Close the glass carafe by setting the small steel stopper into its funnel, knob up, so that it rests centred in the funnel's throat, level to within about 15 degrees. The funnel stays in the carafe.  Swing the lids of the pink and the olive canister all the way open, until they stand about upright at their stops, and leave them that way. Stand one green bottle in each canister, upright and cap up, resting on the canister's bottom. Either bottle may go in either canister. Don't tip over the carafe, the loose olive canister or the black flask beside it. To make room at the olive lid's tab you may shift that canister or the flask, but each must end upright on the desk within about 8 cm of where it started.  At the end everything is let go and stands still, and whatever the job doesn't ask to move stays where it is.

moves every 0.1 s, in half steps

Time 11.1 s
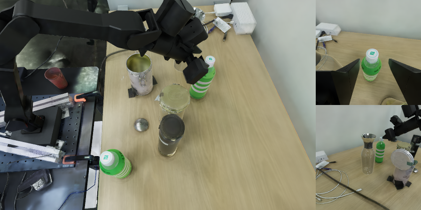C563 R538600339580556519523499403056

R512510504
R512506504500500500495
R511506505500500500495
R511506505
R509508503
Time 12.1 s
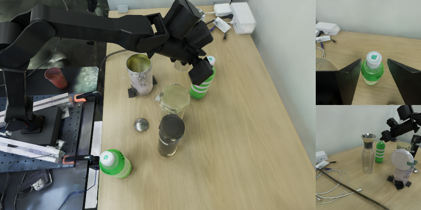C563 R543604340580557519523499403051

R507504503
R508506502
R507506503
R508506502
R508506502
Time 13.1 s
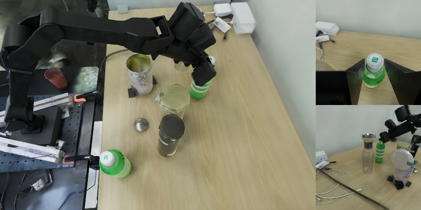C563 R545606341580557519524499403032

R500498500500500500464
R500500500500500500474
R500498500500500500474
R500502500498500501474
hold
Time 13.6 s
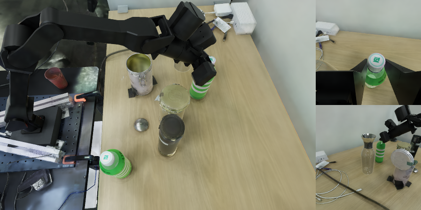C563 R545606341580557519523499403027

hold
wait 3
R481482503
R462462501
R436438504501498497490
R423426503
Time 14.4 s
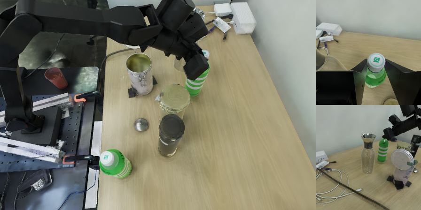C563 R536598342580556519524499403027

R416422503502496499490
R416420503502496499490
R414422504501494497490
R414422504501494497490
R414424504501496497490
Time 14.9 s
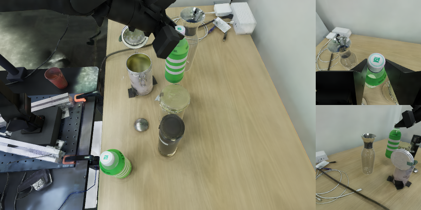C563 R515577343580555523528499404027

R416420503501496497490
R416420503501494497490
R414420504502494496490
R449452503
R484484501
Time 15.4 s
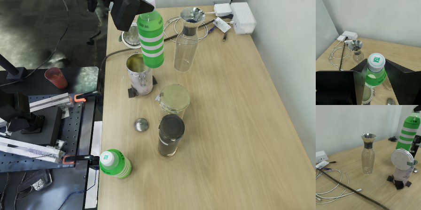C563 R498560343581552527532499405027

hold
hold
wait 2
R478504514498492504490
R437510535497478509490
R425510538497474509490
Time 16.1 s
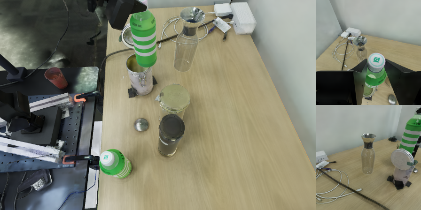C563 R491562347576556532539500408027

R457504522498484504490
R489500505
hold
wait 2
R499506503
R498514504
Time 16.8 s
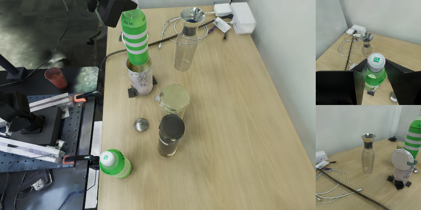C563 R487562349574557536544499410027

R498524504
R499528503
R500524500
R500524500
R500526500
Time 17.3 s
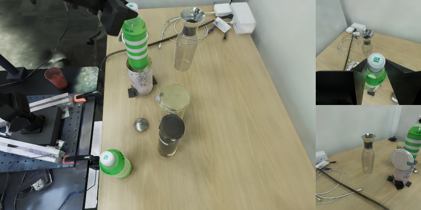C563 R487569349574557536544499410027

R501532502
R500530500
R500530500
R500522500
R500522500
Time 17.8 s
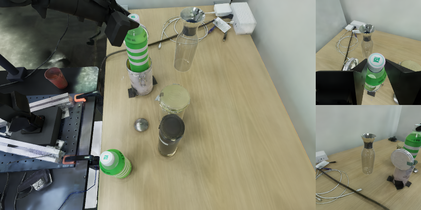C563 R487576349574557536544499410027

R500524500
R500532500
R500530500
R500528500
R500522500
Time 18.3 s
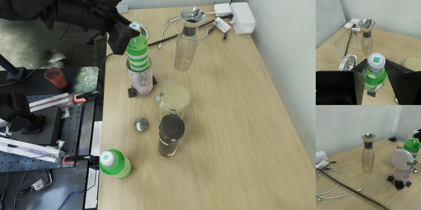C563 R487582349574557536544499410027

R500522500
R500526500
R500530500
R500528500
R500530500
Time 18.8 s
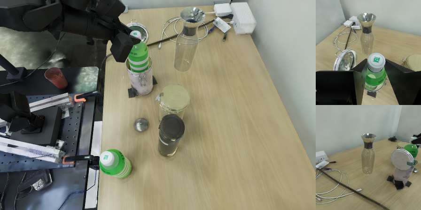C563 R487590349574557536544499410027

R500524500
R500520500
R501522502
R500526500
R500522500
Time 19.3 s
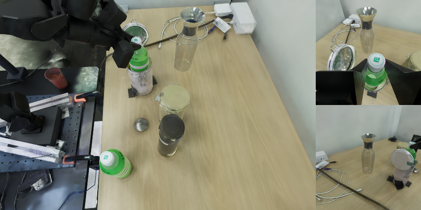C563 R487595349574556536544499410027

R502520499
R500518500
R500518500
R500516500
R500512500
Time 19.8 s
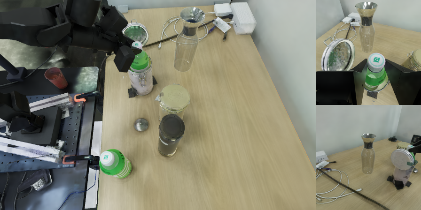C563 R487599349574556536544499410027

R500508500
R500510500
R500512500
R500512500
R500512500
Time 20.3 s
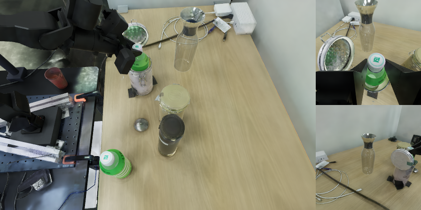C563 R487601349574556536544499410027

R500510500
R500510500
R500508500
R500508500
R500508500
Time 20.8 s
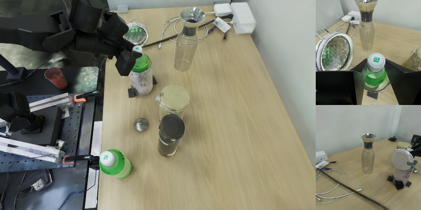C563 R487603349574556536544499410027

R500512500
R500512500
R500506500
hold
hold
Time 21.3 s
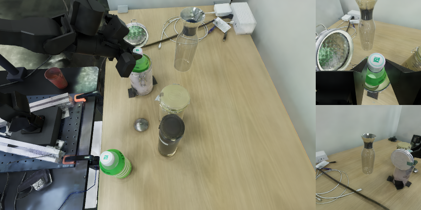C563 R487605349574556536544499410027

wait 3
R501502502500502500522
R500500500500502500522
R500500500500500500521
hold
hold
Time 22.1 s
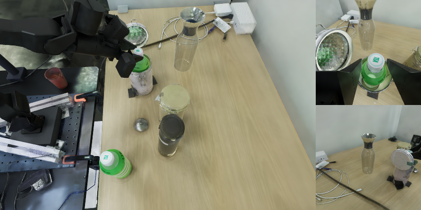C563 R487605349575557535543499410048

hold
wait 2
R492486488495496496500
R483470478493492493500
R477458465486488486495
R475456459481484482495
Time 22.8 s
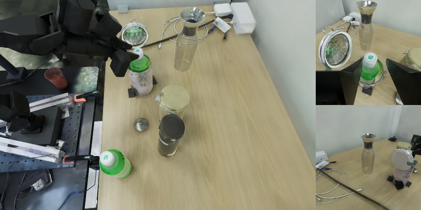C563 R484600346576554536547493412046

R477458455477482479495
R477462455476482478500
R478464459476482478495
R481466460476482478500
R482468462476484478500
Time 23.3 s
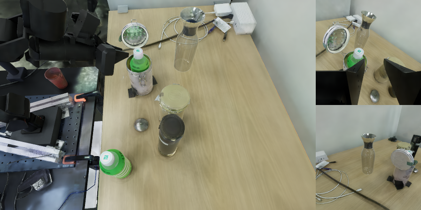C563 R479589333580546538556463426036

R483468463474484479500
R482468466474484479496
R484468465476484478500
R484470465475486476495
R484472465474486479500
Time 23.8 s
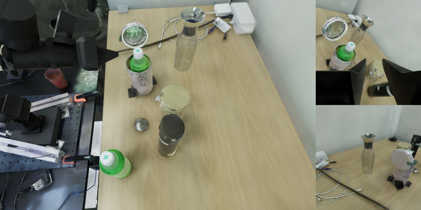C563 R475582325583539540556441442031

R489482481484492487500
R496494493495496496500
hold
hold
hold
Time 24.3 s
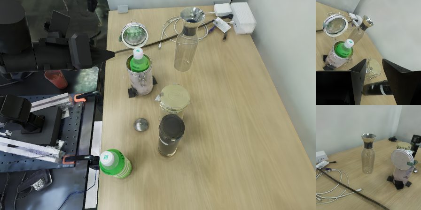C563 R474580322583538540555434449031

hold
R508502497496500498500
R527510489488502493500
R551526476474506491500
R571546462462508489500
R583558455453510488500
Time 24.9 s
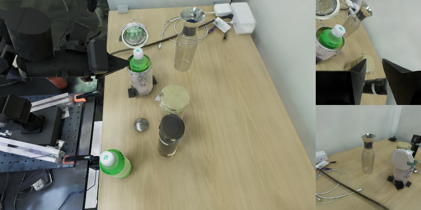C563 R482585319587538532549424458031

R586568445446510488500
R583576440443510490500
R574582434441510494500
R563584436443510497500
R549578441447508499500
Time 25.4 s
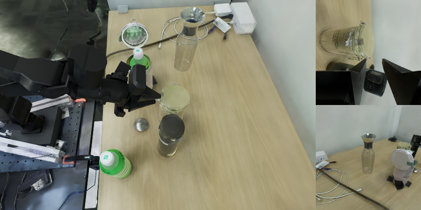C563 R503606303591541504541409501031

R535570448455508501500
R521554460466506503500
R512532475479504502500
R505512489491500501500
R501504497
